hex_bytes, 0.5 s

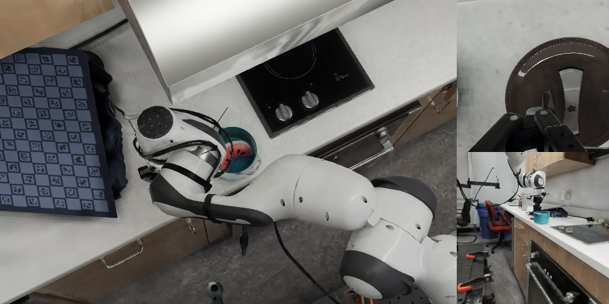R -137 1407 366, 0 100 -4, -93 -1 -36, 44. Camera 1430, 0 96 29, 100 0 0

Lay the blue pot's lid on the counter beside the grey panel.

8048007FD8107FA7FDFFC
